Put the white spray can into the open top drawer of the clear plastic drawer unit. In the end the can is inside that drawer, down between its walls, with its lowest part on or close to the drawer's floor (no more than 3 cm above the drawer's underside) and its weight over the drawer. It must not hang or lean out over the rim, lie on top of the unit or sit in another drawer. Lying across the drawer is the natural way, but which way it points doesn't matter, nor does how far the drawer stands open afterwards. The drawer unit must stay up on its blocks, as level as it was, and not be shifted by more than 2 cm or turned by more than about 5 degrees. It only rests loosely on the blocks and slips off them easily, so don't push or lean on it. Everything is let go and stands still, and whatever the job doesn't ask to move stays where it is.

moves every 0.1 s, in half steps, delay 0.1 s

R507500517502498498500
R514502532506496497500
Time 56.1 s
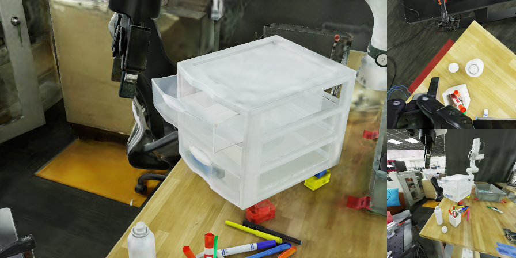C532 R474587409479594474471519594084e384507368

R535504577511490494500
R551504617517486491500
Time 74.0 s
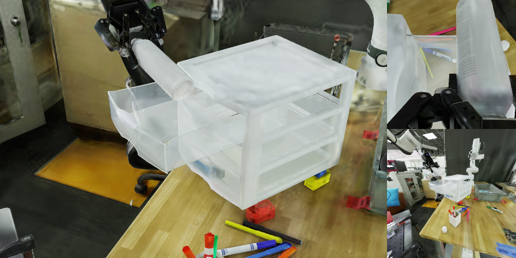C532 R481600463543571444420501440051e405514396

R522572543487512494490
R514538520493510495490
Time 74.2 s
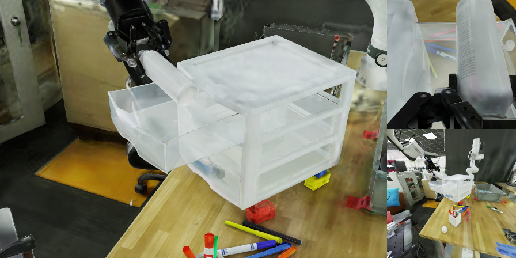C532 R483608467542568441419499441051e411518402

R508510509497508494490
R503496506497506494490
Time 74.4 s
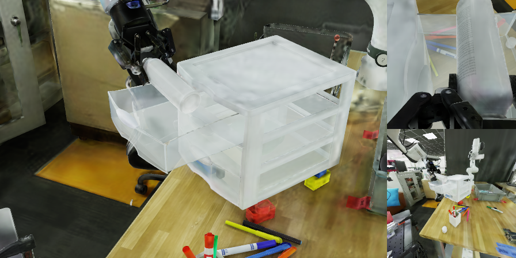C532 R484610468542568440419499442051e412519404

R501494504497506494490
R500498500495506497490
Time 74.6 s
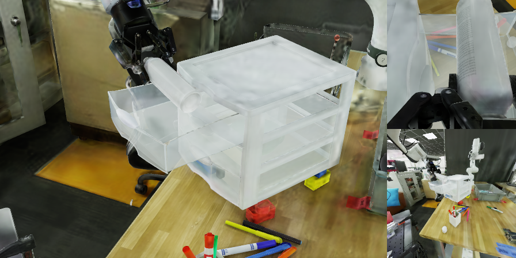C532 R484609468542568440418499442051e413519405

R500500500495506497490
R500504502495504497490
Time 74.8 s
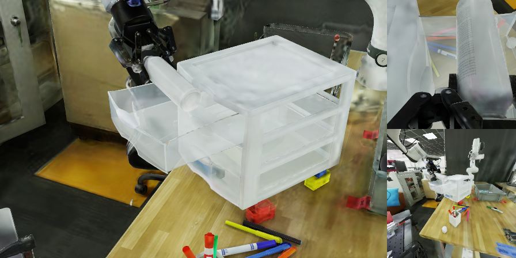C532 R484608468542568439418499443051e413519405

R501506504
R503508504
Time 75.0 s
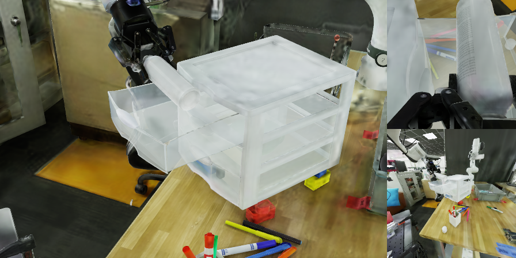C532 R484608468542567439418500443051e413520405

R502506502
hold
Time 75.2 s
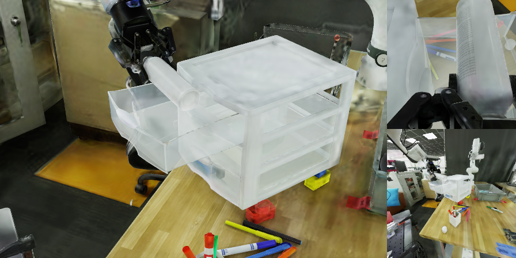C532 R484609468542566438417500444051e413520406

hold
R500496498
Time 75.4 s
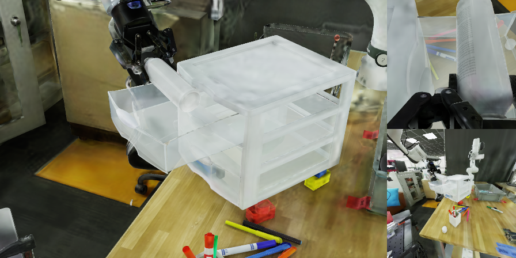C532 R484609468542566438417499444051e414521407

hold
hold
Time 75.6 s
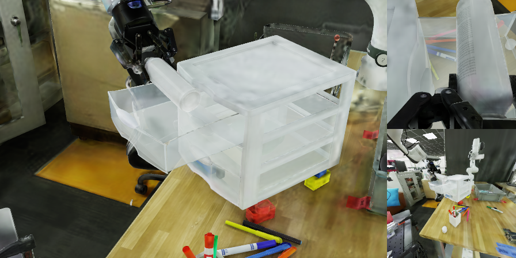C532 R485609468542566438417500444051e414521407

hold
hold
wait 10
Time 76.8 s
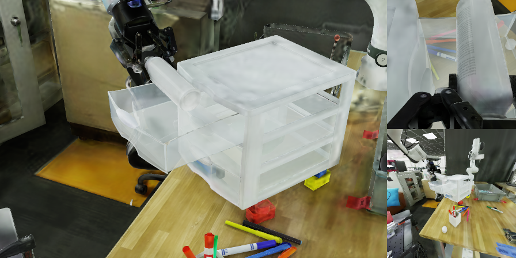C532 R485609468542566438417500444051e413521407

hold
hold
hold
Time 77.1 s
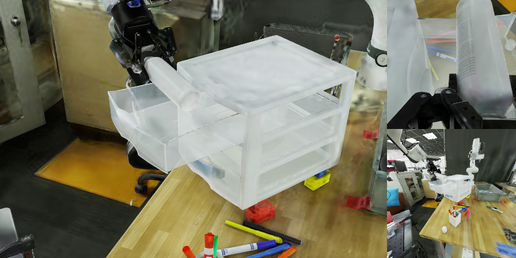C532 R484609468542566438417500444051e413520406

hold
hold
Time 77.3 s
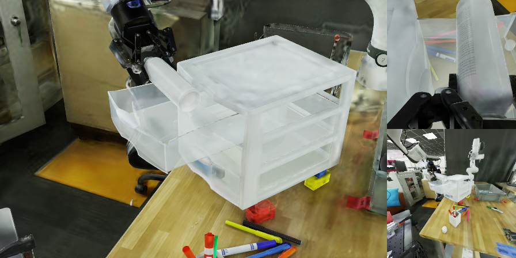C532 R484609468542566438417500444051e413520406

hold
R500510502
R500520502
R502546500
R504568501
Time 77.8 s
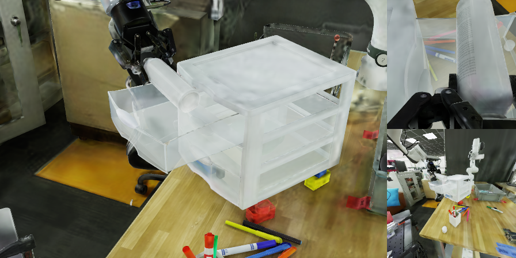C532 R484610467542566437417499444051e413520406

R509582502
R511588502
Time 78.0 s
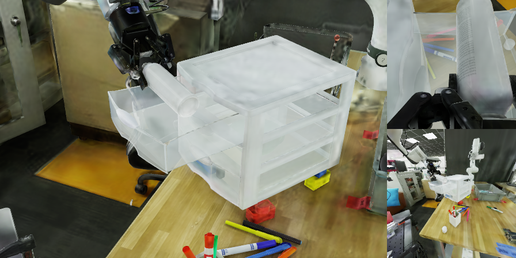C532 R483614467542566438418497443051e414521407

R515580503504504497490
R515570503503504495490
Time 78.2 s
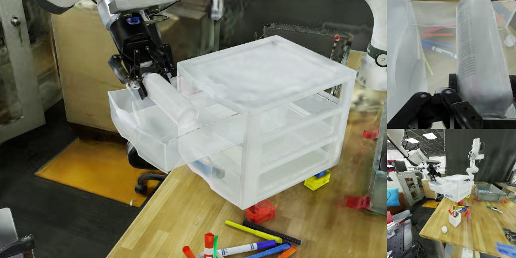C532 R483619466541566437418497443051e415522408

R517560505505504495490
R515554505505504493490
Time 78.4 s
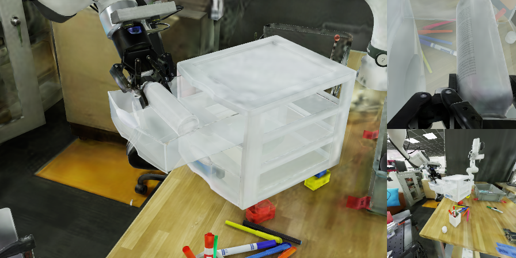C532 R483623466540567437418496443051e416523409

R515546505503502493490
R514538508503502493490
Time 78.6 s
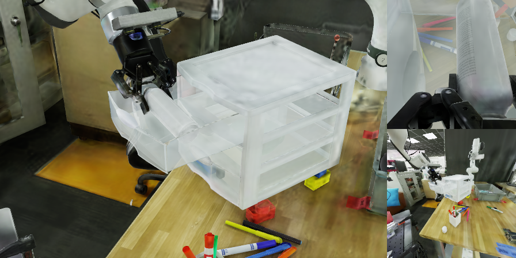C532 R484626465540567437418497443051e416523409

R512528508503502493490
R512520510503502495490
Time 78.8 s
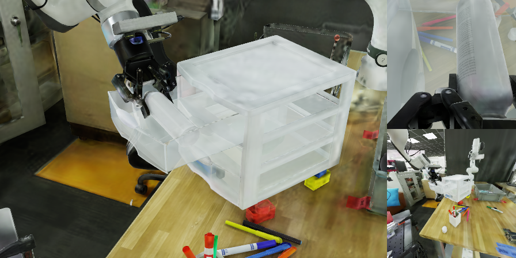C532 R484628465541566437418497443051e417524410

R512516510503504495490
R512514510505504495490
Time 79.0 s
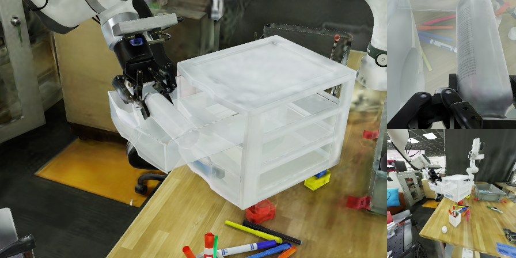C532 R484628465541566437418497443051e417524410

R512514510505504495490
R510512510503502495490
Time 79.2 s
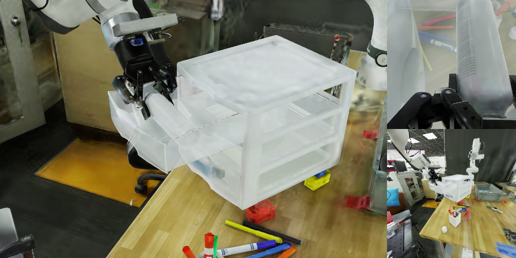C532 R484629465541567438418498444051e417524410

R507510507
R503506507
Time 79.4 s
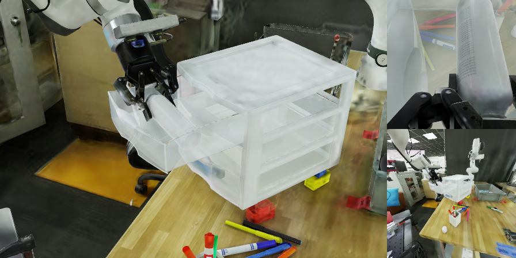C532 R485630465541567438417499444051e418524410

R501502508
R501500506
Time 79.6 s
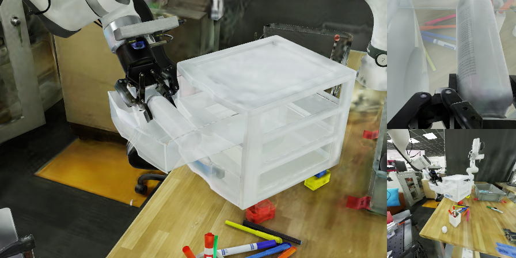C532 R485630466542567438417500444051e418525411

hold
hold
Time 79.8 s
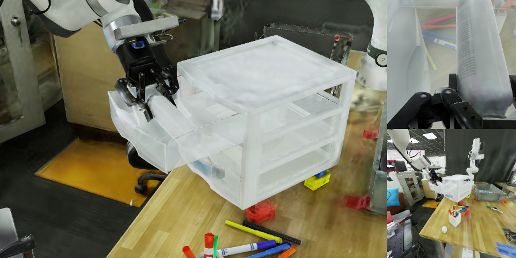C532 R485630466542567438417500444051e418525411

hold
R498498498498500500514
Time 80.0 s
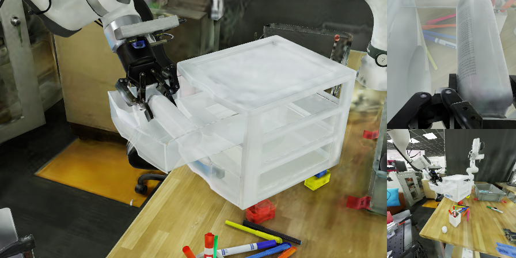C532 R486630467542567438417500444051e418525411

R498498498498500500512
R498498498498500500512
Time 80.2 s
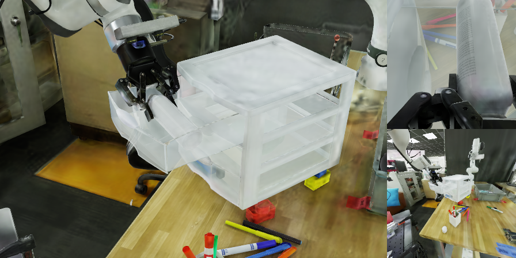C532 R486630467542567438417500444053e418525411

R497498496498500500505
R497500496
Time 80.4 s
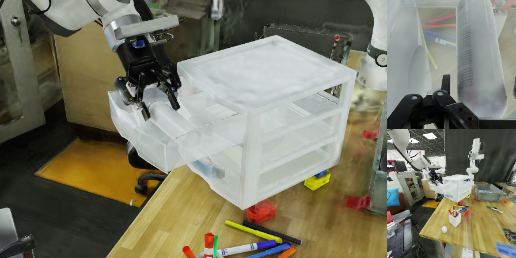C532 R486630467542567438417500444063e418525411

R499500496
hold
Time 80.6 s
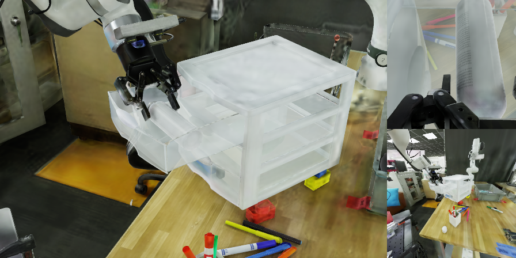C532 R485630467542566438417500444062e418525411

hold
hold
